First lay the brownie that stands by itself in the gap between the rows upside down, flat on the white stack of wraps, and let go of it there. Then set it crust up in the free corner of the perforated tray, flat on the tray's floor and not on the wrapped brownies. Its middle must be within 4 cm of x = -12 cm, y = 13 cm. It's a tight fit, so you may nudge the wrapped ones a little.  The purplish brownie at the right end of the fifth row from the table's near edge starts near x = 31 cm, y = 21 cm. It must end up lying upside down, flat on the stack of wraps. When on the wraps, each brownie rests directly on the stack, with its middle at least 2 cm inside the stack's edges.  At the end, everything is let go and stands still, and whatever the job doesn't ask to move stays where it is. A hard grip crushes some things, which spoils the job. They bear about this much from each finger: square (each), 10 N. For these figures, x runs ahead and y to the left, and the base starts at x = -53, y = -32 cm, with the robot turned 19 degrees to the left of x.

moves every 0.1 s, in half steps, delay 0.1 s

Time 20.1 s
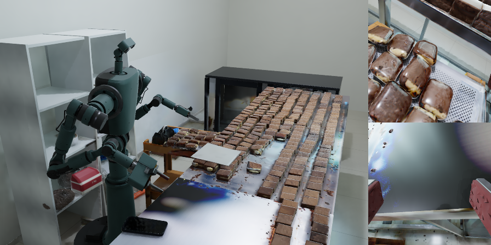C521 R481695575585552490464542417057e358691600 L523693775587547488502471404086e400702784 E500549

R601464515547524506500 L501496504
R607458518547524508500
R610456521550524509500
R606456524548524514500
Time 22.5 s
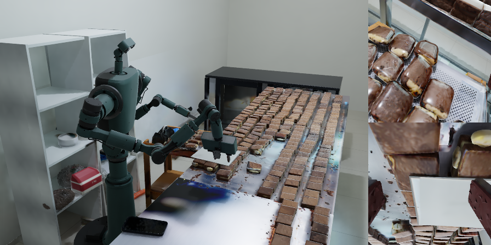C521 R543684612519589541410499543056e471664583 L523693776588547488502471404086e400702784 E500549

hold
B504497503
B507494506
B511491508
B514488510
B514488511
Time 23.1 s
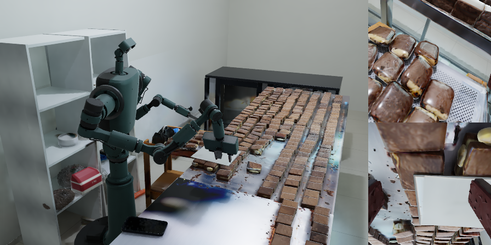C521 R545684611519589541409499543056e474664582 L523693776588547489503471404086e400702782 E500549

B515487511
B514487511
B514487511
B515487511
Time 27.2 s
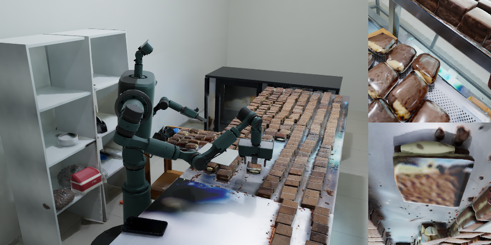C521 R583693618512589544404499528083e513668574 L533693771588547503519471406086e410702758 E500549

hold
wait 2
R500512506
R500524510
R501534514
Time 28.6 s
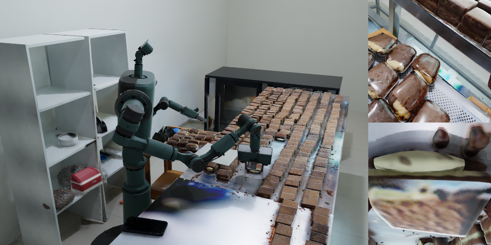C521 R584702621512589544404499528069e511671576 L533693771588547503519471406086e410702758 E500549

hold
hold
hold
R500488500 L506498490500506500473
R500474500 L511496480502512500473
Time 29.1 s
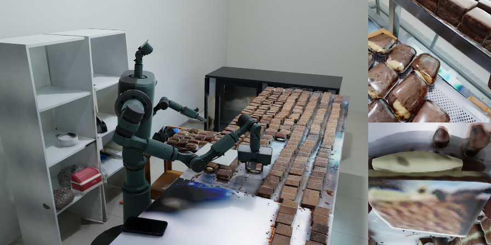C521 R584702622512589544404499528067e511671576 L533693771588547502518471406080e411702760 E500549

R497450518508498500500 L520492459502528502486
R495428536514498501500 L528492443502542504500
R487424570526496501500 L527484431504552502500
R482432593538494503500 L519482423506556502500
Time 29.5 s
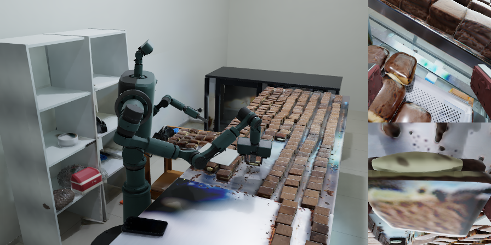C521 R583691627511586551404496527067e512668579 L537691761586548482496472404060e418702777 E500549

R478436607546492504500 L511476418504560500500
R476438607546494502500 L507470420502560498500
R472436605548494502500 L503456418498560496500
R470434603552492504500 L501444418494558492500
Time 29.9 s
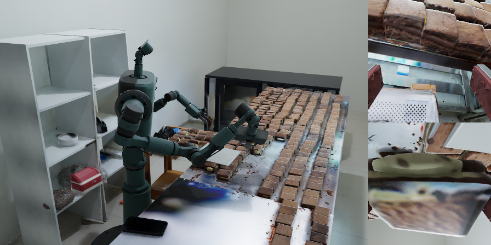C521 R579679646507568573403489520067e512668585 L539687746572550451459473413060e431695802 E500549

R470428599554492504500 L505426414490554488500
R470422595554492504500 L509412412485552485500
R469416585554490504500e479512531 L517398417479542481500
R469416573554490504500e479512527 L523392423477532481500
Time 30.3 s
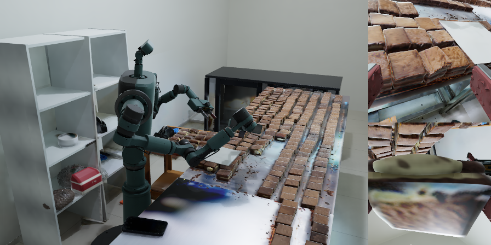C521 R572661670500530595402479507067e506671594 L540670725547537420423473442060e454682817 E500549

R469412563556492504500 L529388425475526479500e591488472
R468410557556492504500 L533384431473520479500
R470412543554492504500 L533386437471514481500
R471410533554492504500 L536382439469512481500
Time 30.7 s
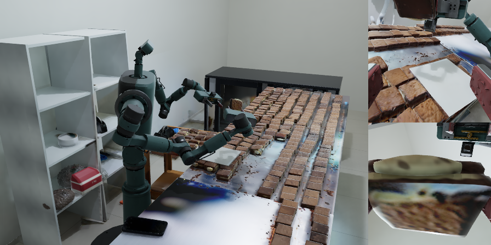C521 R566644682494494600403477493067e502673601 L546650712536518409412476460060e470679812 E500549

R475422521550492504500 L534392449471508483500
R475428513548492504500 L532396455471506485500
R480444505538494504500e494498512 L525416467476504487500
R486458501530496503500e498498504 L519432477482502489500e532504445
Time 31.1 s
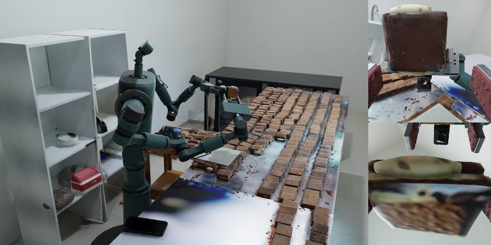C521 R560626687489454588404480478067e497672609 L554625700531490405406481471060e485680798 E500549

R492474500520496503500 L513454484488502494500e522504457
R496484500512498500500 L506472490492502496500
R498494500 L502488496
L500496500
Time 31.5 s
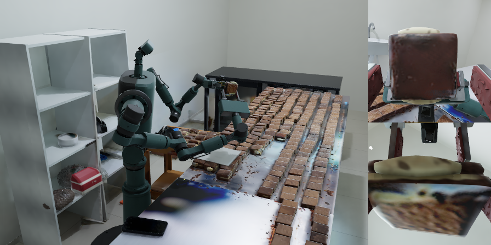C521 R559621687489443581405483474067e497672610 L557617696529481406405483474060e489681791 E500549

hold
hold
L504498494500500500522
L506496488500500498522
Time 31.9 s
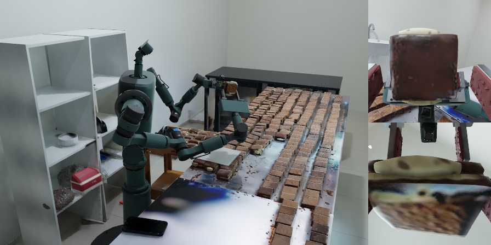C521 R559621687489443581405483474067e497672610 L557617697529481406405483474060e489681790 E500549

L511490472500500498510
L516488461
L514488463
L509490464
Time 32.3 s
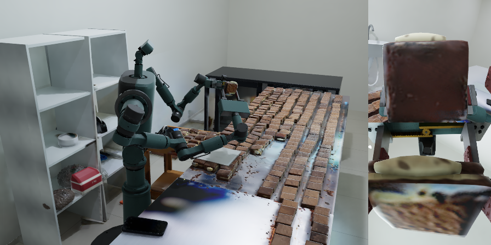C521 R559621687488443581405483474067e497672610 L559615690529481406405484474082e493679787 E500549

L505492476500500498492
L502496488500500498492
L502498496500500500493
L502500498500500500495
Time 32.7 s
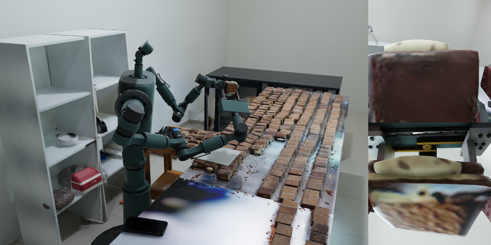C521 R559621687488443581405483474067e497672610 L560614686529481406405484474074e495678784 E500549

L500500498500500500491
L500498498500500500493
hold
hold
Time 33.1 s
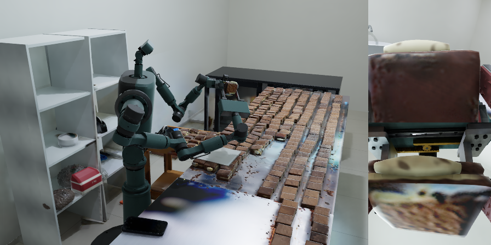C521 R559621687489442581405483474067e497672610 L561614686528481406405484474068e496678784 E500549

hold
hold
R500500498500500500517
R500500498500500500517
R503514482500500500507 L498502510
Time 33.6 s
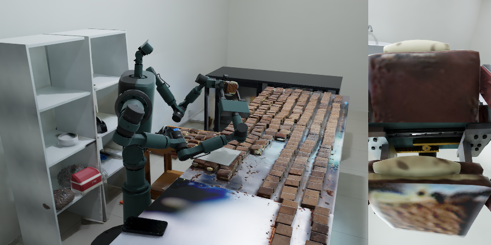C521 R559621687488442581405483474080e497672610 L561614686529481406405485474068e496678784 E500549

R506528462 L493506520
R515536431 L486532503512504502500
R520542407e506532444 L481558483526510503500
R526520393500506502500e507532438 L480580449540514504500
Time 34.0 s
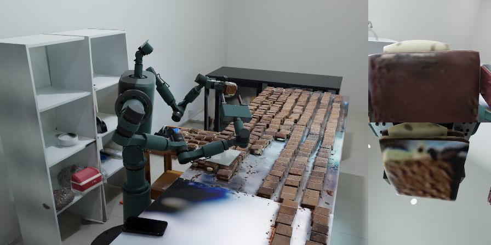C521 R560626677488442581405484474083e498675605 L559618687527487405404485475068e496677786 E500549

R529496391498508502500 L479588423548516502500
R526474399496510500500 L479594421552516502500
R529460399496512498500 L479596423554518502500e556444458
R507500424476506497500 L479596433554518502500e554442448
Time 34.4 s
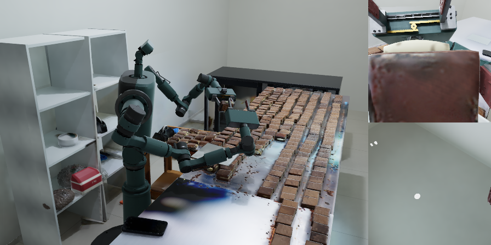C521 R566624655493443582404483480083e500680594 L554639672515523404402490483068e504666785 E500549

R486542449456500496500 L477592441554518504500
R473574475450496496500 L480588453556518504500
R464592490448494496500 L480582461556520502500
R460600496448492496500e494514444 L481580473554520502500e526454401
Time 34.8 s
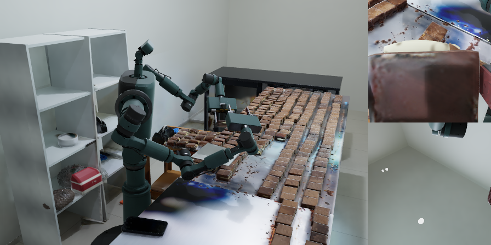C521 R563633646491471595403480484083e502682582 L550660661501560420401491492068e514653772 E500549

R458604498450492498500e492512450 L481582481554520504500e513470388
R460602494454492498500 L485588485548516504500
R462594494458492498500 L486590491542514502500
R470574493466494499500 L492582498526508501500e485524435
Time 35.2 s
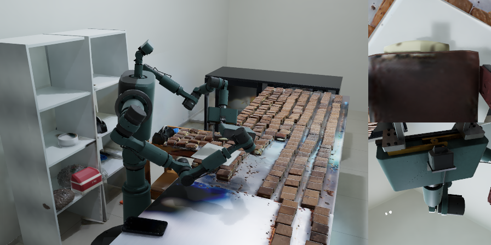C521 R554655645484506599404477486083e500684573 L546678657490585448401489502068e518646753 E500549

R478556493474496499500 L498566500510504502500e476556457
R486538493482496499500 L496548498
R490524496488498499500 L498528498
R496510498 L498512500e490520492
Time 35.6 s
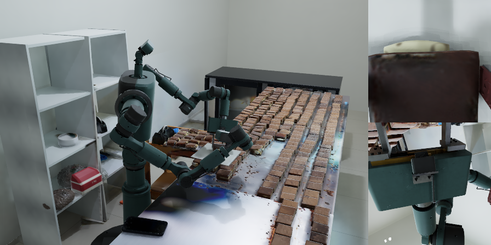C521 R550665644481523596404475487083e499684570 L546691657487589457401488504068e515651745 E500549

L498504500e492516492
hold
hold
hold
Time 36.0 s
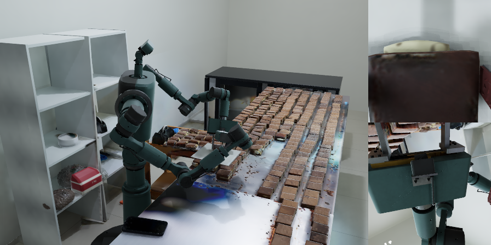C521 R549666643481524595404475487083e499684569 L546692657487589457401488504068e514653744 E500549

L500504502
L500506502
L500508500
L500500500
L500500500
hold
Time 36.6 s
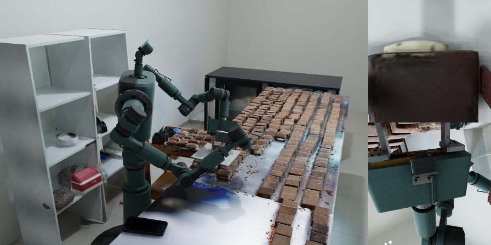C521 R549666643481524595404475487083e499684569 L546692657488589457401488505068e514653744 E500549

hold
R498504506496500500500 L500500500500500500516
R497508512492500500500 L500498500500500500516
R495518522482498497500 L502488508500500500506
R495526530474498495500 L503476512e496504494
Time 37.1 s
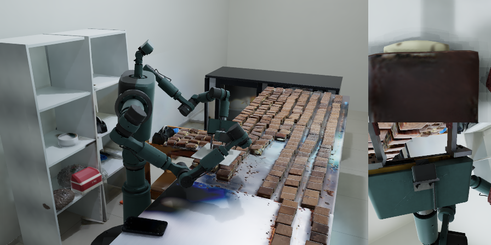C521 R549668645481530594404474489083e500684570 L545692657487589457401488505083e514653744 E500549

R493526532466500493500 L507452534496498500500e500508512
R493528532462500492500 L506430550490498500500
R495526526462500492500 L507422576484498499500
R495524522460500492500 L508414592476496499500
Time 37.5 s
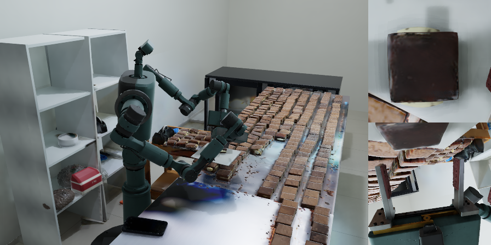C521 R547674650483550585403476494083e503680572 L546683663487588453401488505083e514654747 E500549

R497518516460498492500 L508418602474494499500
R498514512462498493500 L506422604474494499500e487526570
R498508504462500493500 L504430594476496499500e486520555
R498504500460500490500 L503432588476496499500
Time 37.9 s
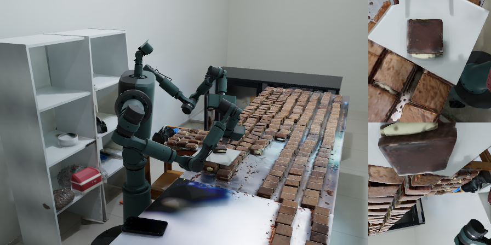C521 R547678654485573567402480500083e509673577 L548664684491577437401490503083e513658764 E500549

R500502498464500493500e516460549 L503444572480496499500
R500504500466498495500e508466552 L502456556486498499500
R498518508478498495500 L501472536492498500500
R496528512486500495500 L501484522494498500500
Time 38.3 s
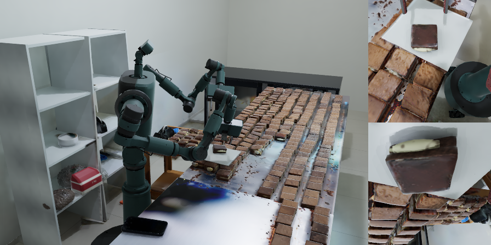C521 R546680654490590543401487504083e513664586 L548652700492567426400491502083e511659774 E500549

R496524508494500500500 L502492510
R498516506
R500508504e489508518
Re491506518
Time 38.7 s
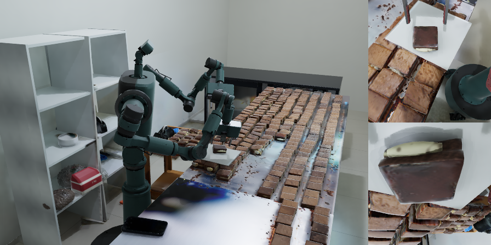C521 R546684655491592539401488505083e512664588 L549650702493565425400491501083e511659775 E500549

hold
hold
hold
R500512502500498500500
R500522506500494500500
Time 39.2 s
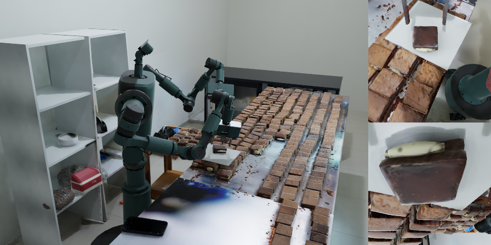C521 R546684656491592539401488505083e511665590 L549650702493565425400491502083e511659775 E500549

R500532510
R497536514
R496526510498500500491e481516519
R498514506500500500491e483512519
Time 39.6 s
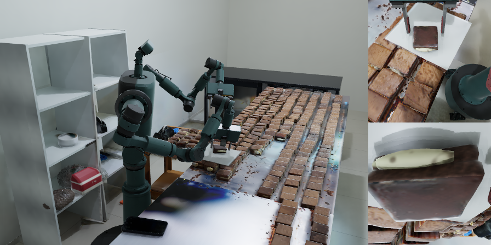C521 R546691658490592538401488503081e509667591 L549650702493565425400491502083e511659775 E500549

R500506504500500500491
R500504500500500500493
R500502500500500500490
R500502500500500500492
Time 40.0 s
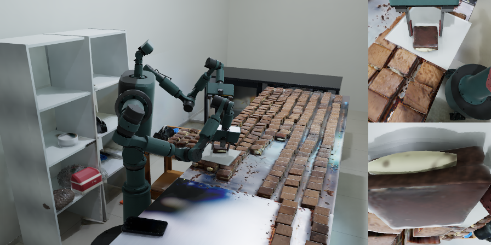C521 R546692658489592538401488503070e507669593 L549650702493565425400491502083e511659775 E500549

hold
Re494504510
Re494502510
R498500502500500500507
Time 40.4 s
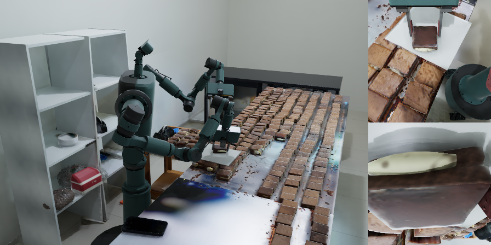C521 R546692658490592538401488503068e507669594 L549650702493565425400491502083e511659775 E500549

R500486500 L500496500498500500500
R500472500 L500494500494498500500
R501444520512500501500 L502486502484496499500
R504422540524498501500 L502482504478494499500
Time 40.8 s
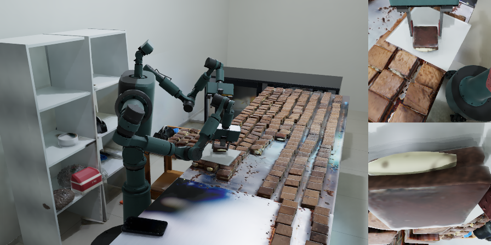C521 R546689659489592539401487502068e507668595 L549649702494563422400492501083e510660776 E500549

R507426568540498502500 L504474508474492499500
R508438590556500502500e477516531 L506468510470492499500
R508446590560500502500e467530531 L505466512468492499500
R507450584560500502500 L505466516468492499500
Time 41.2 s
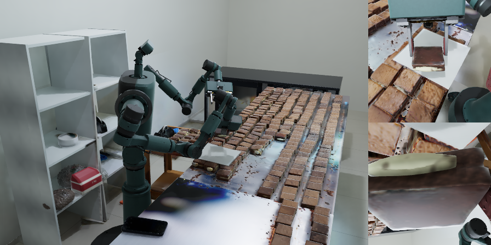C521 R547673674488574567401487497068e506667598 L550643704499546411400493497083e506667776 E500549

R507448570558498502500 L505468516470492497500
R507442562560498504500 L505466516468490497500
R510436550560500504500 L505466518468490499500
R508432540560500504500 L505468518468492499500
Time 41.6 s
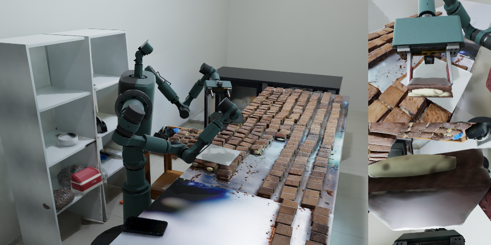C521 R550661689487537592401488490068e500673602 L551635708506524403401494492083e500674774 E500549

R509428528560498504500 L503472514468492497500
R511426518560498504500 L504474508468490497500
R512432504556500504500 L502484494472492497500
R508438496552500504500 L501494484474492497500
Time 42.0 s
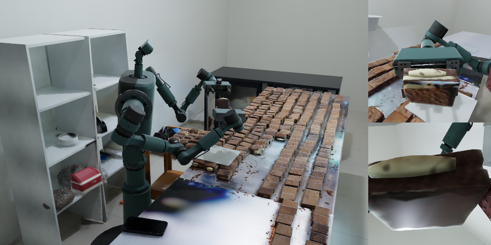C521 R552645694485494599402492485068e496675606 L552629710513500401401494487083e494682769 E500549

R506452492542498504500 L501504474480492497500
R504464490532498503500 L499510468486494497500
R504478492520500501500 L499508476490498498500
R502486496512500500500 L499506486494498500500
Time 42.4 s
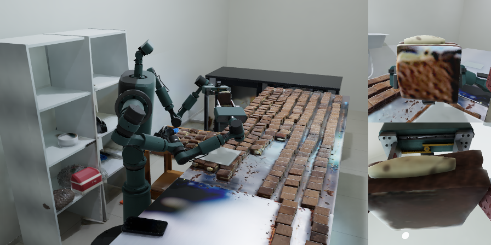C521 R553636692485466593402494482068e494676608 L552629705517487402402495483083e488688760 E500549

R498496500506500500500 L500502494
Re500504492
Re502504492
R500504502
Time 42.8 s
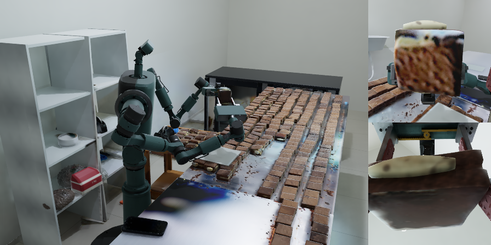C521 R553634692485462591402495482068e495675608 L552630704518485403402495482083e486689758 E500549

hold
hold
hold
hold
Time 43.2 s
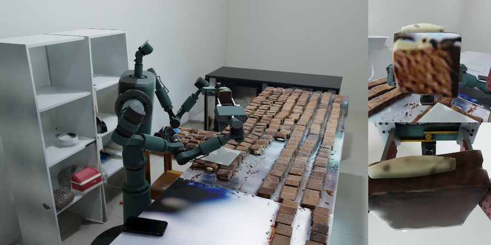C521 R554634692486462591402495482068e495676607 L552630704518485403402495482083e486689758 E500549

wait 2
L502498494
L504494488
L509490472
L512486458
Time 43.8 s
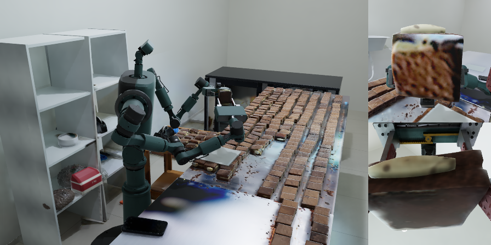C521 R554634692485462591402495482068e495676607 L552629702518485403402495482083e486689757 E500549

L510488458
L508492464
L505496476500502502490
L503498488500502502490
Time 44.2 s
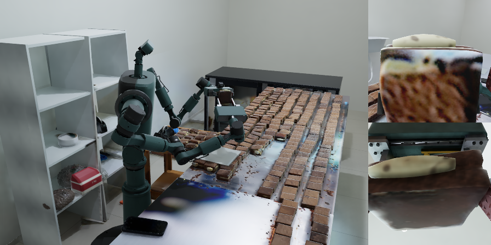C521 R554634692485462591402495482068e495676607 L554627694518485403402495482081e488687752 E500549

L500498494500500500491
L500498498500500500494
L500500498500500500491
L500500498500500500493
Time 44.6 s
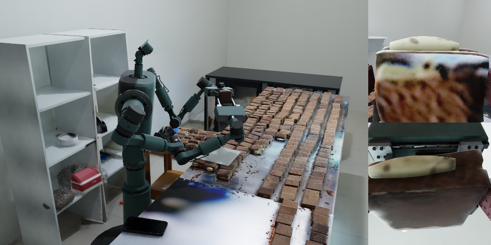C521 R554634692486462591402495482068e495676607 L554627693518485403402494483069e488687751 E500549

hold
hold
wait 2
R500500498500500500514
R500500498500500500513
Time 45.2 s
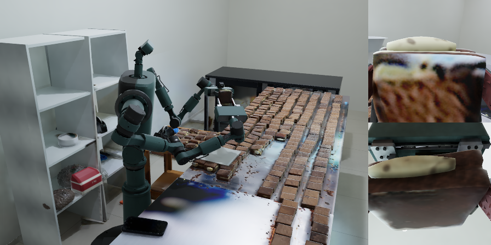C521 R554634692486462591402494482071e495676607 L555627692518485403402494483067e488687752 E500549

R503508478500500500505 L499506512502498500500
R506518460 L499510522
R513528438 L513542523514488511500
R513532424 L525570517525478519500
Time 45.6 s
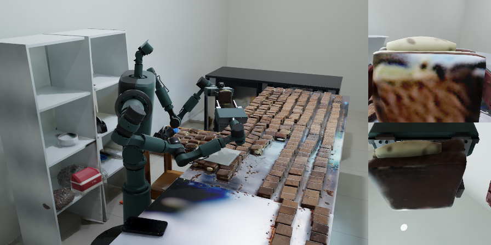C521 R554637686485462591402495482081e495677605 L555629695520488403402493480067e488687753 E500549

R513528430 L529592513533472521500
R510522446 L533604513537468524500
R508516464 L527604519537468526500
R503508480e505508476 L521602525537468526500
